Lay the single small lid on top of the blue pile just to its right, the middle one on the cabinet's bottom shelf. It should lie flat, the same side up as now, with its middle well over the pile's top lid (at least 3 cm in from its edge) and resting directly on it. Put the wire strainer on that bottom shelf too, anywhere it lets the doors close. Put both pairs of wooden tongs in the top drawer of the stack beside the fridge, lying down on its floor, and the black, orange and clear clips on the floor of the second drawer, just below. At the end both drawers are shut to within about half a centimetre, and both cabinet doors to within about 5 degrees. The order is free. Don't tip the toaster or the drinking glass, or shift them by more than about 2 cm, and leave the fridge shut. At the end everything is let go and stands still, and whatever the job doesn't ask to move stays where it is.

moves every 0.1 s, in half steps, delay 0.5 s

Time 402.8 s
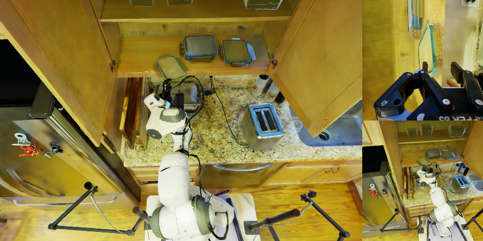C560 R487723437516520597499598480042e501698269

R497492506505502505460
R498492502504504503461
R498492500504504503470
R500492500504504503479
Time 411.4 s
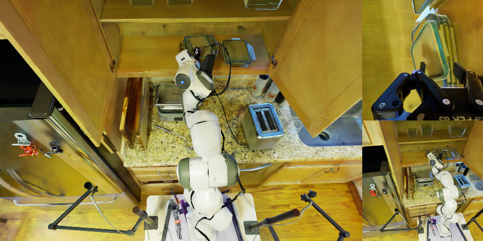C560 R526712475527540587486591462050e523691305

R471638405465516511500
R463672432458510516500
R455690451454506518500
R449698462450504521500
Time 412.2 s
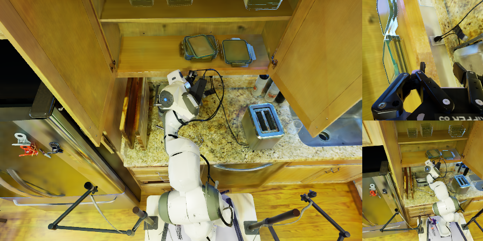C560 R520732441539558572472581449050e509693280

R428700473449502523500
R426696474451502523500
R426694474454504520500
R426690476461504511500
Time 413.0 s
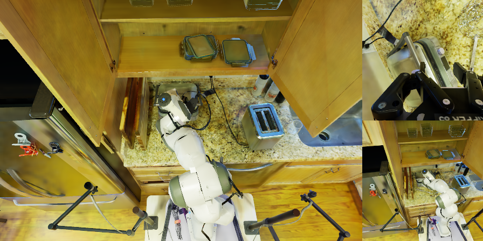C560 R507785430529588537457547423050e518691297

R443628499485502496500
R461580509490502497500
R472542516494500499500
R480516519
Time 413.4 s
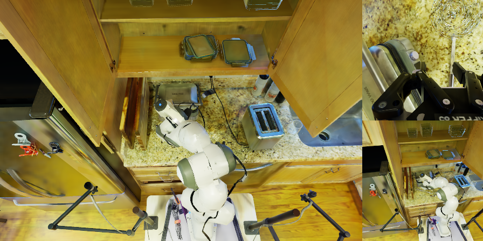C560 R499815423530593522454534418042e525694317

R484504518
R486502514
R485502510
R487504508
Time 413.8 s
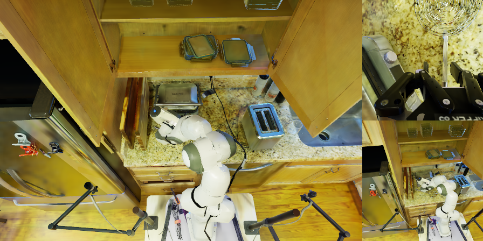C560 R495829421531594516453529417040e528699330

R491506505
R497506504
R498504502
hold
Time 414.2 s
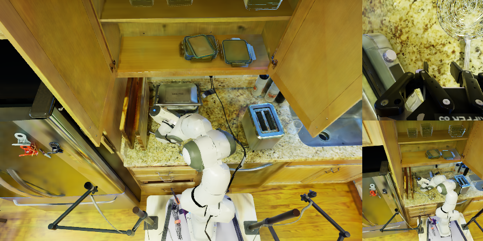C560 R494830422531594515453529417040e529700333

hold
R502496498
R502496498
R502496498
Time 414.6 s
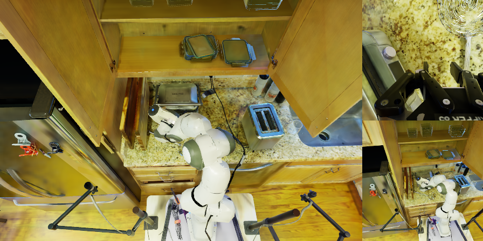C560 R492831423532594515454529416040e529701334

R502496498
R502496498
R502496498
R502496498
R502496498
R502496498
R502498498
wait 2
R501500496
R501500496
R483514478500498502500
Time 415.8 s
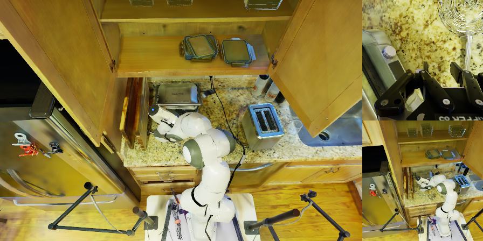C560 R492831423532594515454529416040e529702335

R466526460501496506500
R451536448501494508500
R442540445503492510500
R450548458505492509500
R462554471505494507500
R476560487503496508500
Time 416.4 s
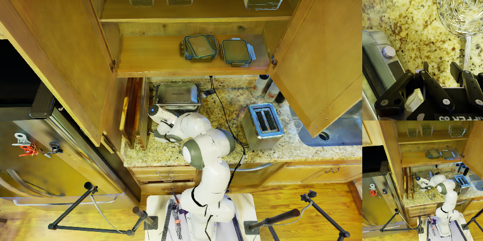C560 R492831422532594515454529416040e529701334

R482566500501498508500
R485568508501498508500
R485568510501498508500
R481558511501498508500
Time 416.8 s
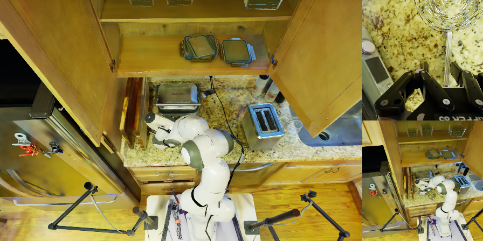C560 R485837414529594515456528415040e528701334

R479548511501498508500
R480534513501498506500
R480524515501498506500
R480518517501500506500
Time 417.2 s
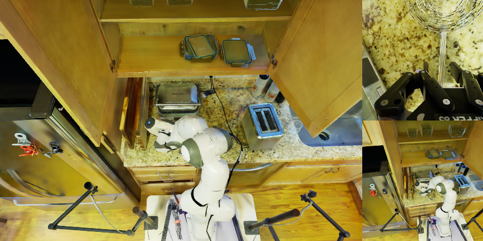C560 R485844411529594517457529415040e527703337

R480516517501500506500
R482516517501500506500
R482518515501498506500
R485516512501498506460
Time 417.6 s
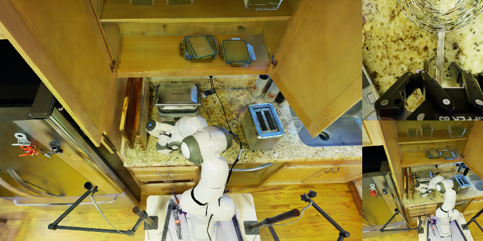C560 R485848411529594517457528414040e528706341

R489514508501500504460
R495508505500500502463
R498500500500500502472
R500498498500500500481
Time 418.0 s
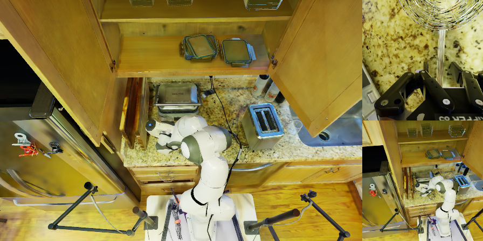C560 R484849412528594517457528414040e527706341

R500496498500500500488
R500496498500500500488
R500496498500500500488
hold
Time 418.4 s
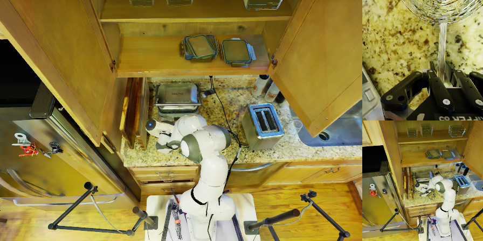C560 R483850413526595517456528414016e527707343

hold
hold
hold
hold
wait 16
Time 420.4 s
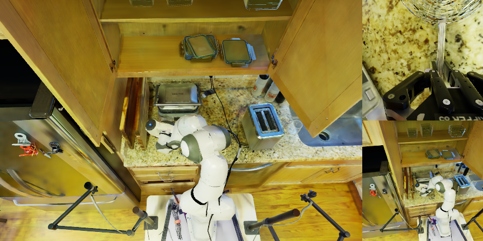C560 R482850413526595517456528414013e527707343

hold
hold
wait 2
R512472498
R524444495
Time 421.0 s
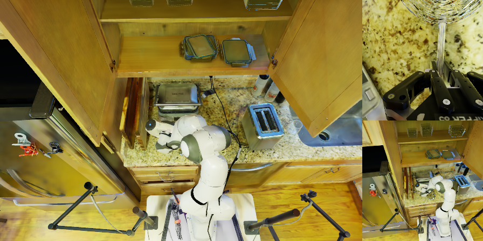C560 R482850413526595517456528415013e527706341

R542418494
R560404494502500498490
R596404495505510491490
R624412495506518485490
R621402502508514481490
R608388506507510479490
R562358514509494477490
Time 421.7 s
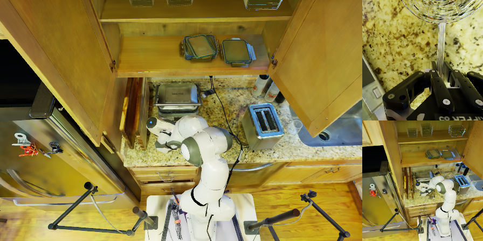C560 R485843412525595516455526415013e527703337

R527332521511482474490
R499314522511472474490
R485306524511468474490
R479302527509468475490
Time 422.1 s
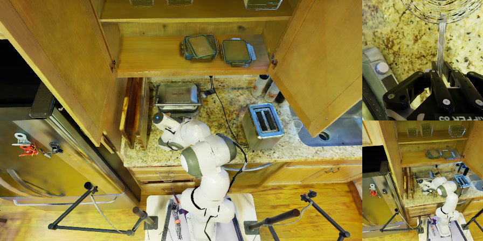C560 R499830413531594517449531420013e526696323

R480304529509468475490
R480308531507468475490
R480312533507468477490
R480314535505470477490
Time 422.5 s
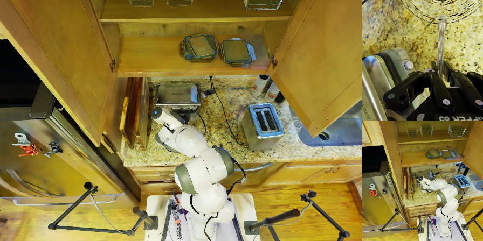C560 R503808417538589525459541418013e521691306

R481314537505470477490
R481314539503470477490
R481314541503468479490
R470324548502466484490
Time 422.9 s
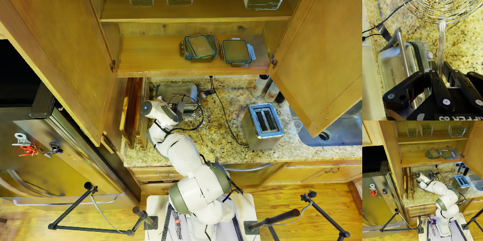C560 R499779421543581539479551417013e516691291

R459332556498464488490
R434354567492458497490
R414372580485452506490
R398400600480448515490
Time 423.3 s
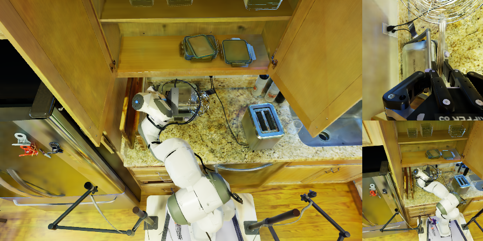C560 R494751425544574551498557418013e515691284

R395422617478446519490
R405454638481448523490
R417476652483450524490
R429494665487452526490
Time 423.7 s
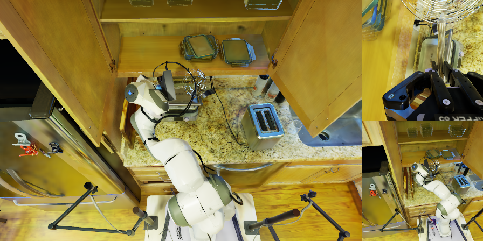C560 R486725430537570561518559422013e516691284

R434502674494454527490
R437508676496454529490
R437508676498454529490
R445514661499462526490
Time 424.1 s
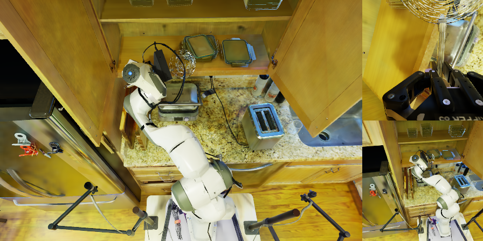C560 R471711441514575564534557425013e519691297

R451518646499470522490
R464528620498480516490
R471536599500488512490
R483542583499494506490
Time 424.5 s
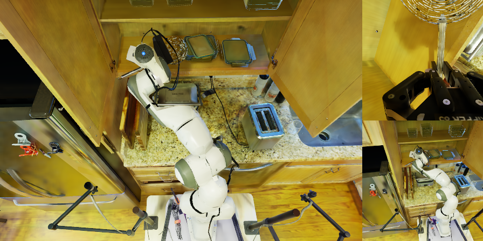C560 R461710459491578562544559433013e521694317

R490544576
R494544575
R498548575
R506542564
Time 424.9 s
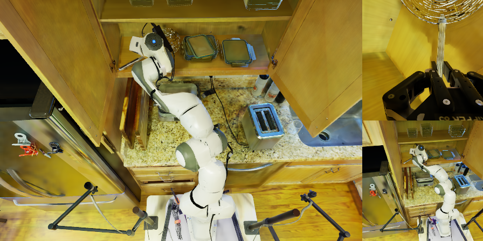C560 R454711475475576560548563439013e522702335

R513536553
R518528544
R521522538
R523522533
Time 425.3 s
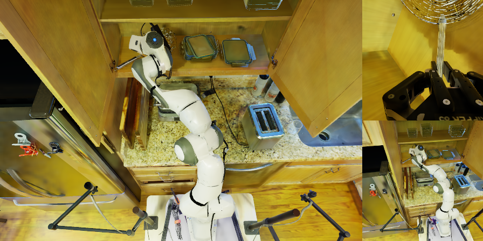C560 R450715481471575559548565441013e520708342

R518520530
R513510522
R510500513
R504496503
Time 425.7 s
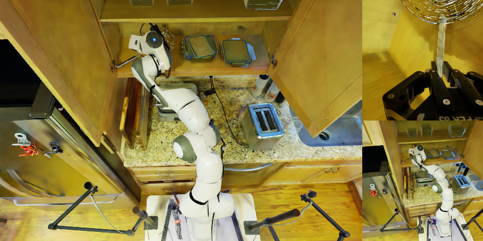C560 R448717485470575559548565441013e518711346

R502494500
R501496496
R499496496
R499496496
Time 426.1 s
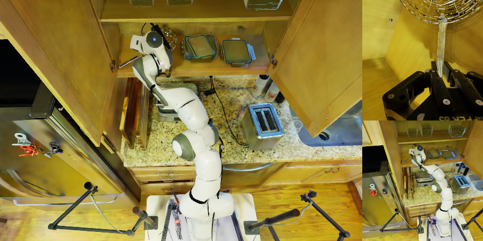C560 R450721488473576559549564440013e517714349

R500498498
R502498498
hold
hold
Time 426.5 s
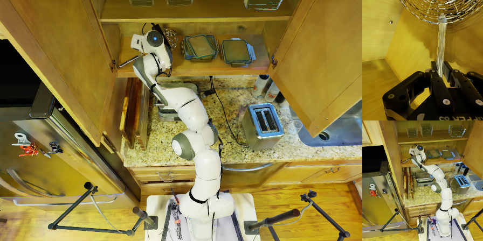C560 R451720489473576559548564440013e517715349

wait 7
R502502498500500500514
hold
R500498500500500502519
R498500500500500502511
R502492488498500502508
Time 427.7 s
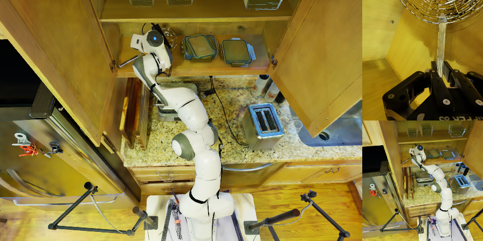C560 R451720489473576559548564440013e517715349

R507484475
R514470454499502504500
R517462433497504508500
R525458398497522523505
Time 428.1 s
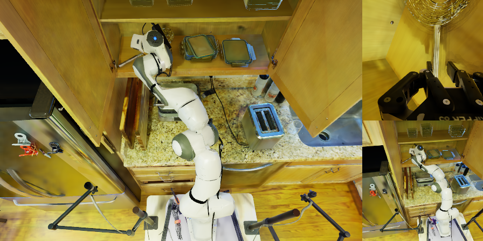C560 R451719488473576559548564440030e517714349

R529460367496538533505
R535466340494552543509
R541476321492560545505
R533486312488560548509
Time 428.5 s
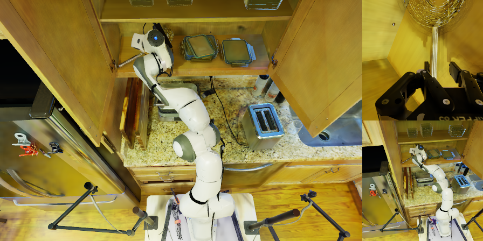C560 R453716486473575560548564440037e519710345

R525490313486558548505
R502482316485550550509
R482470319483542553505
R456462322483534557509
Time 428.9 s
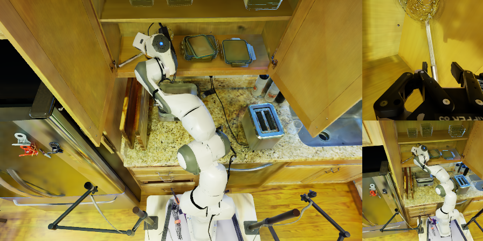C560 R456703468468569565521572434047e523697322

R438460323482526559505
R426460322482522559509
R422458323480520559505
R420458323478518559509
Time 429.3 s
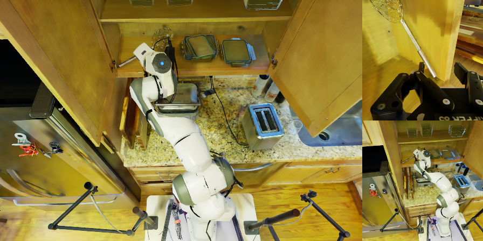C560 R457699445468567567490568427055e520691296

R418458323478518559505
R418458323475516558509
R416458324475516558505
R416460324477514556509
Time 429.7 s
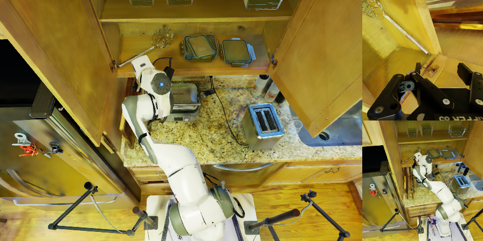C560 R449691420459561568461556427066e517693272

R416464326479512555505
R425474330486510548505
R434480337494506545500
R445488346505504538500
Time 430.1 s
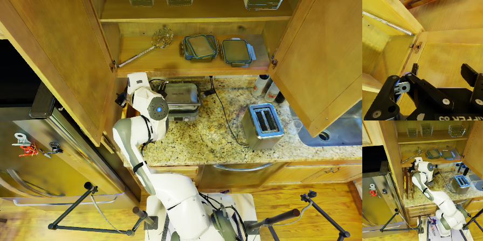C560 R438683395448552568439534428076e519700254

R454494353511500535500
R455502391509500525500
R450506428506498515500
R443506469503498508500
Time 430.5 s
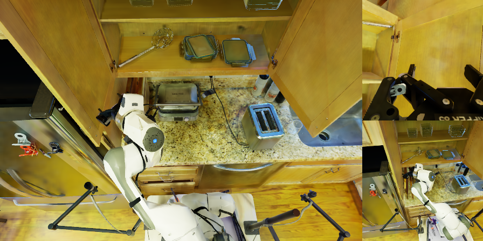C560 R429675370440541568428510431083e521710239

R433504495
R426500508
R421498513
R419492515
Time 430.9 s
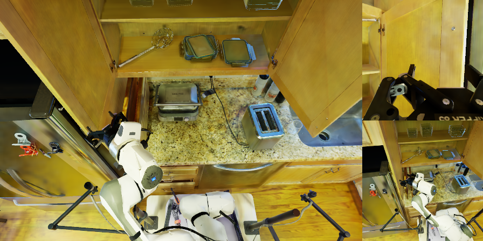C560 R424673350435528571426501433083e524721227

R419488515496494503500
R428484522496494503500
R437484529496494503500
R446484535496492503500
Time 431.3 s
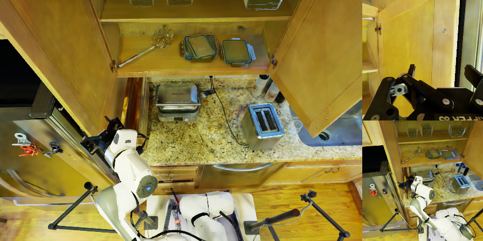C560 R420675348436525572425502433083e523724226

R448486537496492503500
R448486537498492502500
R448486537498490500500
R451486529500490500500
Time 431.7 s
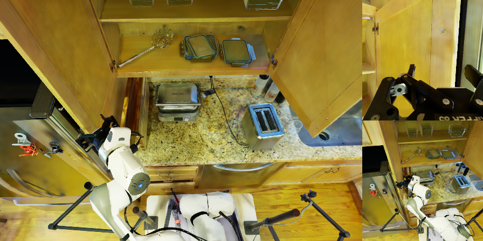C560 R415676352437525573425502434083e519721228

R455488528500492500500
R457490526500492500500
R457490526500494500500
R457490526498494500500
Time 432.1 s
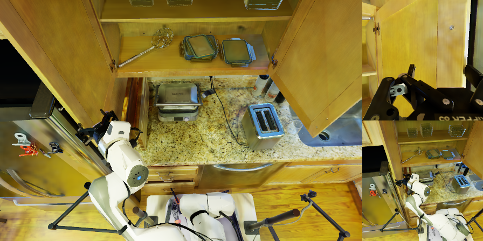C560 R414676356437525573424500435084e518718231

R457490526498494500500
R457490528498494500500
R457490528498494500500
R459490510498494500500
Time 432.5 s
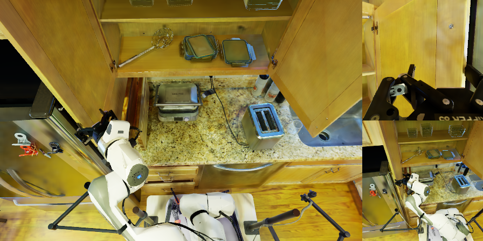C560 R414675356436525573425500434084e518718231

R463490493498494500500
R463490477498494500500
R464490460498494500500
R464492454498494500500
R463494450498494498500
R464500458496494499500
R466504468496494497500
R467506478494494497500
R468508486494494497500
R467508496494494497500
R467508506494494497500
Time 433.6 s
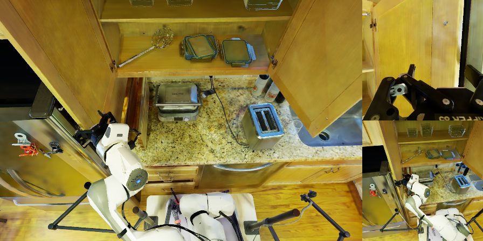C560 R413673353436523573425500434083e518720230

R466508515494494497500
R463506523494494497500
R463502527496494497500
R462498529497492496500
R460492530499492496500
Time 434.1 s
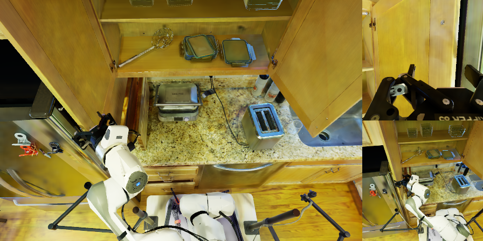C560 R413673352436522573425500434083e518720229

R458490530501492496500
R459490528500492498500
R459490528500492498500
R459492528500494498500
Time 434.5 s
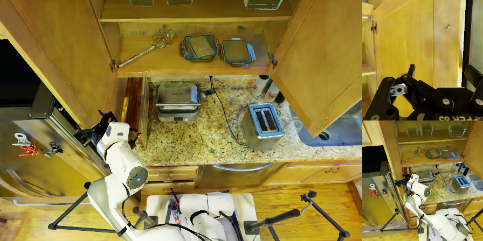C560 R414675356436525573424498434083e518719231

R461492527500494498500
R461492527500494498500
R461492527500494498500
R461492527500494498500
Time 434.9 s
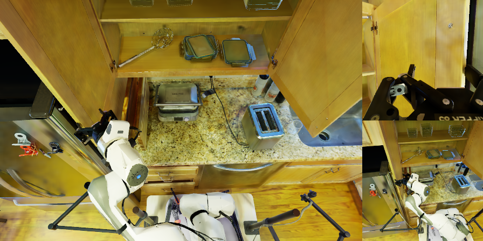C560 R413675356436525573425499434084e518718231

R461492527500494498500
R459492513500494498500
R458492500500494498500
R456492488500494498500
R456492476500494498500
R456490476500494498500
R459490477498494498500
R461492481
R464494485
R464496487
R464496487
R468498490
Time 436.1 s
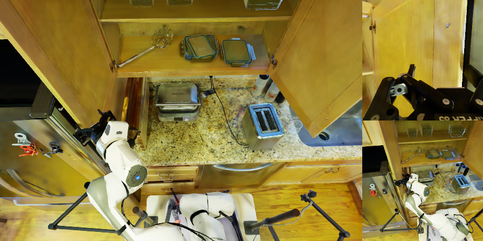C560 R412675355436524572425500433083e518718231

R477498497
R488498504
R495498507
R499500504
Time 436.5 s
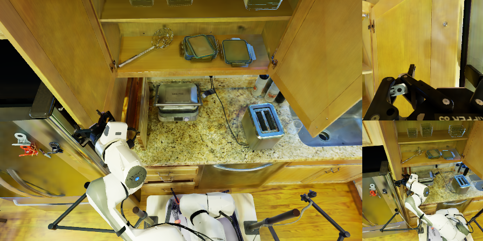C560 R411674354435524572426500433083e518718231

hold
hold
R502502498
R502502498
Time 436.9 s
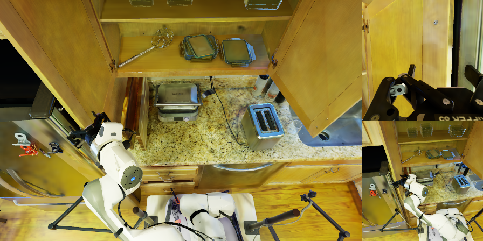C560 R408674353434526571427500432083e517717232

R504502497
R504502497
R504500497
R504500497
R504502497
R504502499
R504502501
R504504501
R504504501
R504502501
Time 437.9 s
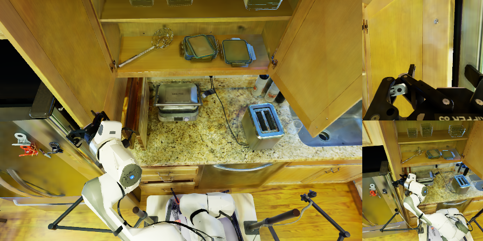C560 R407674353434526570427500431083e517716233

hold
hold
hold
R499500508
R496500515
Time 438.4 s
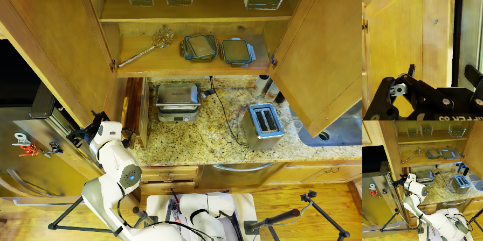C560 R407674353434526570427500432083e517716233

R495498521
R491498523
R489498526
R488498528
R486496528
R486494528
R485490522504494501500
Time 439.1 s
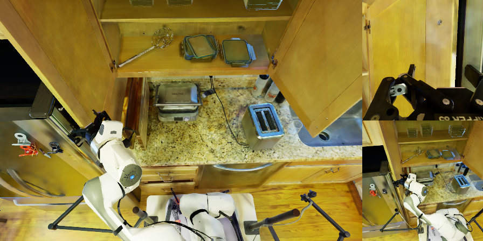C560 R408674355435526571426500433083e516716233

R484486516506494501500
R486486514506494501500
R486488514506494501500
R486488514506496501500
